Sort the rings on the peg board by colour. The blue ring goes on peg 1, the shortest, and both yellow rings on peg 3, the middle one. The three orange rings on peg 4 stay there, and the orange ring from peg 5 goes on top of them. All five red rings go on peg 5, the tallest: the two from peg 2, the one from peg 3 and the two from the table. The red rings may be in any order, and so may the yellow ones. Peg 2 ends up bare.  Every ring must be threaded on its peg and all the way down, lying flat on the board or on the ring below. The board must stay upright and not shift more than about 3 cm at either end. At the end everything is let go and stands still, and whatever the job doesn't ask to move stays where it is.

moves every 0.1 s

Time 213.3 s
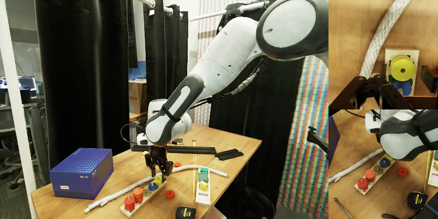C515 R497621400500600500579500439045e572487338

R499501500500500500476
R499500500500500500484
R500498499499500499490
R501494498499500499490
R501485497499500499490
R499476496
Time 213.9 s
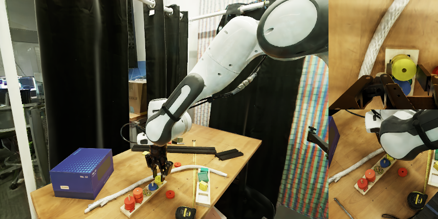C515 R497620400500600500579499439036e572487338

R492473487501500501490
R485474479502500503490
R479483467503501505490
R477491462504502506490
R478496464504502506490
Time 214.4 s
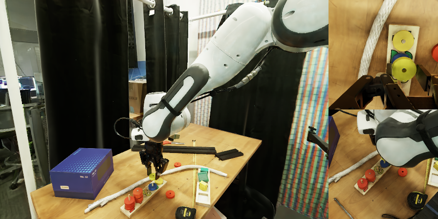C515 R490613392496600502580505441036e574483333

R485499475503502505490
R488499481503503504490
R489498485503503504490
R489498486503503504490
R491501489502503503490
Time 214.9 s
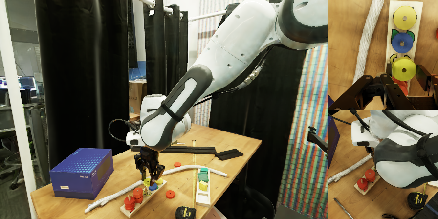C515 R486613385491600504580509441036e574482330

R494504492502503502490
R496506496502503502490
R497508498502503502490
R496509499501503501490
R496509499
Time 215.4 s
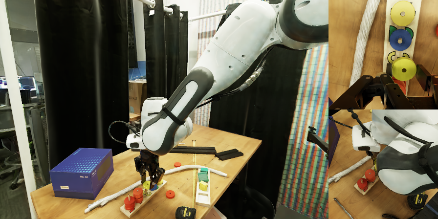C515 R486615383490599505580511441036e574482330

R494510500
R494508500501502501490
R493507501501502501490
R493505501501502501490
R493504501501502501490
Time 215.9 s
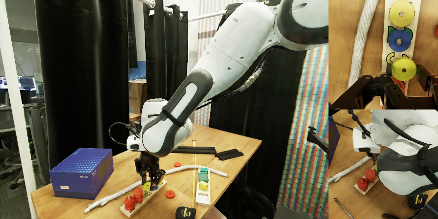C515 R487616383491599505580510441036e573482330

R493504501502502501490
R493504501502502501490
R494504500
R496504500
R497504500
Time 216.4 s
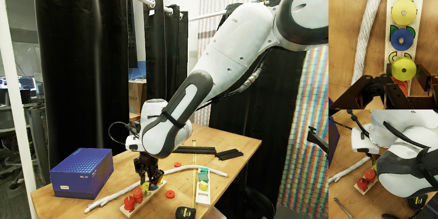C515 R485616383490599506579512439036e573483330

R498504500
R499504500
R499504500
R499504500
R498503500
R497502500
R496502501
R494502502
R494502503
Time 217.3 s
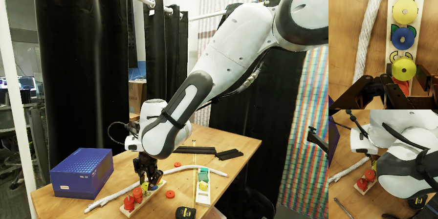C515 R484616383489599507578513439036e573483330

R494502503
R495503503
R495503503
R496503503
R496502503
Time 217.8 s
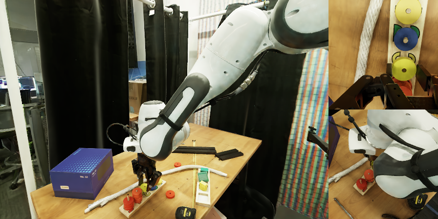C515 R483618384490599506579512439036e571484331

R499500502
R502500501
R502501501499500499490
R502503501498501497490
R503504501497501496490
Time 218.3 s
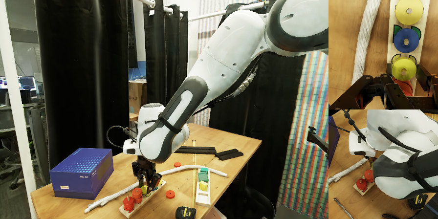C515 R483620383491599506578511439036e570485332

R504504500497501495490
R504501501497500496490
R505501501497500495490
R506501501497500495490
R505499501497500495490
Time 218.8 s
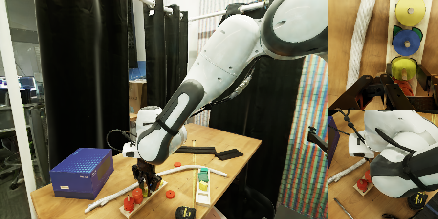C515 R484623383494600503578507438036e568487333

R505501501496500494490
R504504501496500494490
R504504502496500494490
R504503502497501496490
R505503502498501497490
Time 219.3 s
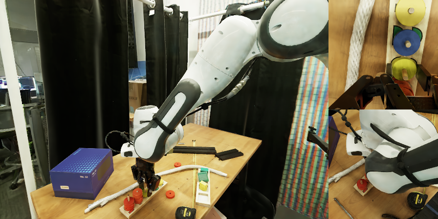C515 R484623383498600501579502438036e567488333

R505503501498500497490
R505503501498500497490
R505503501498500497490
R505503501498500497490
R505503501
R505499501499500498514
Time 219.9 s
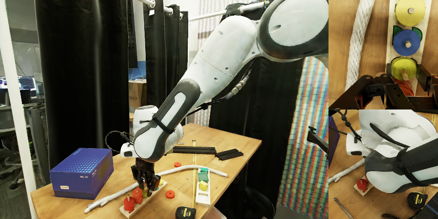C515 R484623383498600501578502438036e567488334

R505496501499500498513
R505494501499500498535
R504492502499500498527
R507491506499500498520
R510492510499501498511
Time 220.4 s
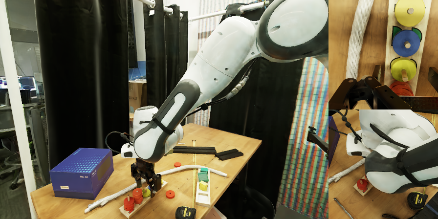C515 R484624383498600501578502438069e567488334

R517493520
R523494527
R522495526
R522496524
R519496520498498498500
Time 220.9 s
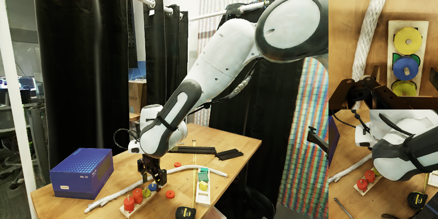C515 R490624391499600501576502435071e569488336

R517496517498498499500
R514496514498498499500
R512495512498498499500
R511495510498498499500
R510494510498498499500
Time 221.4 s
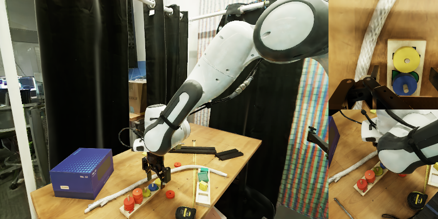C515 R494625396500600502576501434071e569488338

R510494510498498499500
R510494510498497500500
R508494508498497500500
R506494506498497500500
R504494504498498500500
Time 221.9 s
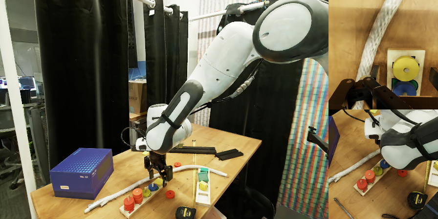C515 R496625398500600502576501434071e570489339

R503494502498498500500
R503494502498498500500
R503494502498498500500
R503494502498498500500
R502494501
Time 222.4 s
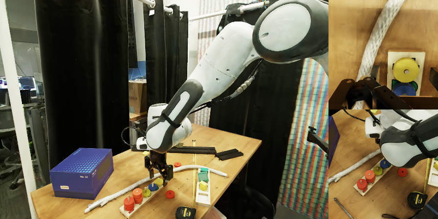C515 R496625399500600501577501436071e570489339

R502495500
R501496498
R501497498
R501498498
R501499498
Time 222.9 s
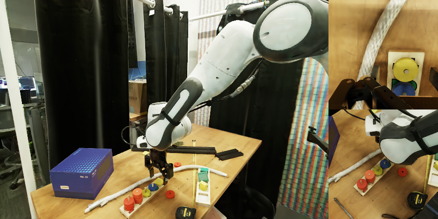C515 R496624399500600500577500436071e571488339

R501500498
R501500498
R501500498
R501500498
R501500498
R501500498
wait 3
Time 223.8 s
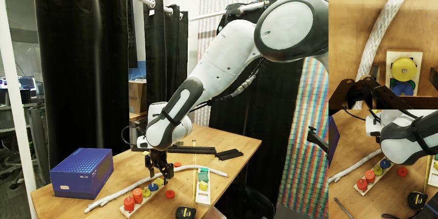C515 R497624399500600500577500436071e571488339

hold
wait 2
R499501501500500500480
R500501501500500500480
R500501501500500500460
R500501501500500500466
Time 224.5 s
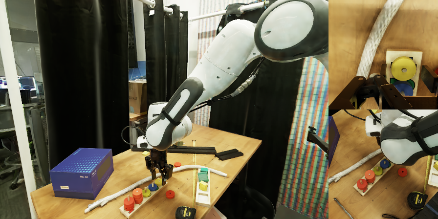C515 R497623398500600500577500436046e571488339

R499501501500500500475
R499500501500500500484
R501497500499500499490
R502494499499500499490
R502484499499500499490
R502474499
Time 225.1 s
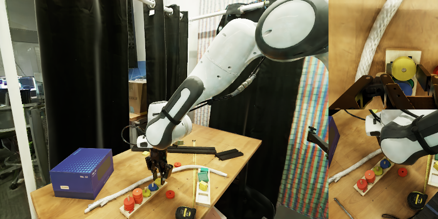C515 R497622398500600499577499436036e572487338

R496468493500500501490
R491467486501500502490
R483475474502500504490
R480485465503500505490
R479493464504501505490
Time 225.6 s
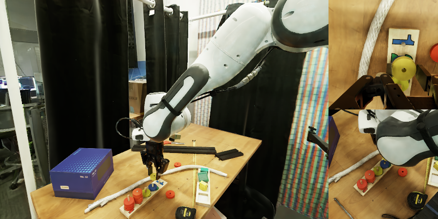C515 R491613392496600501578504438036e574483333

R481497468504501506490
R484499475504502505490
R488499482504502505490
R491498489503502504490
R495500493503502503490
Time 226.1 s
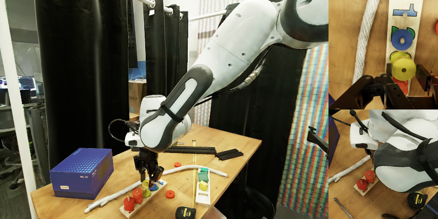C515 R485613383491599504578510438036e574482329

R497503496502502502490
R498506498
R498507499
R497509500
R496510501
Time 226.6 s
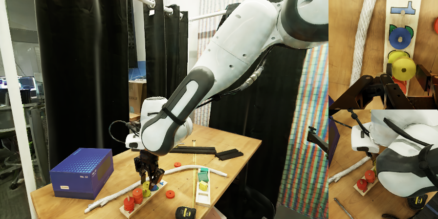C515 R486614382490599505578511438036e574482329

R496511501
R495509501
R495507502
R494505502
R494504502
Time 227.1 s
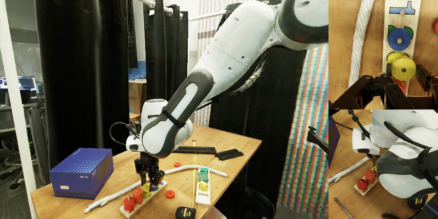C515 R486616382490599505578511438036e573482330

R494504502
R494504502
R495504502
R497503502
R498503501
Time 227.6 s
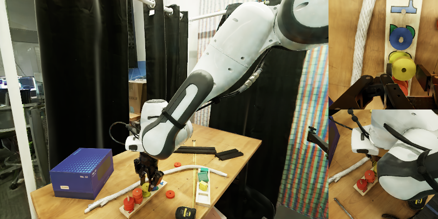C515 R485616382489599506577512437036e573482330

R498503501
R498503501
R499503501
R499503501
R498503500
R497502500
R495502501
R494502501
R494502502
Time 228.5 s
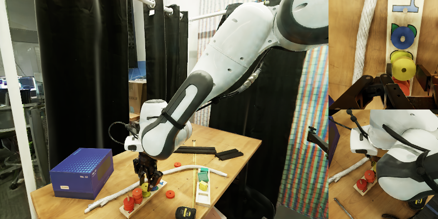C515 R484616382489599506576512437036e573483330

R494502502
R495502502
R495502502
R495500502
R496498502
